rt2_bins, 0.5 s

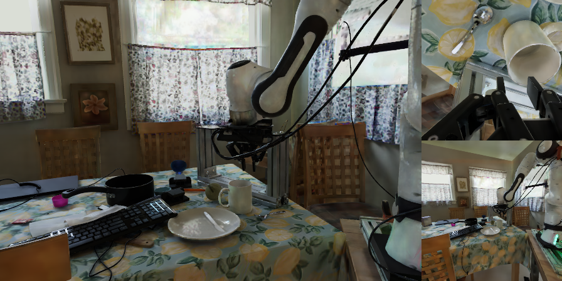R 424 -227 165, -3 -31 -95, 100 -8 0, 32. Camera 259 703 416, 30 -94 -17, -95 -30 -3

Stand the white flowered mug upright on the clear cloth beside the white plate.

0 128 128 128 128 128 128 162
